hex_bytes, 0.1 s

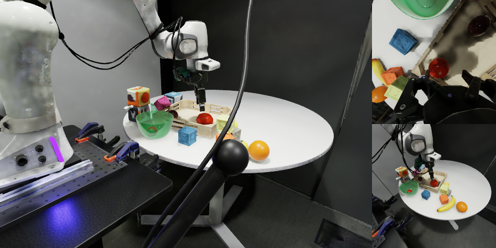R 64 339 981, 8 100 2, -9 -1 100, 84. Camera 437, 0 39 92, 100 0 0

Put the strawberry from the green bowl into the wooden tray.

8AB7E67FE80581E764000
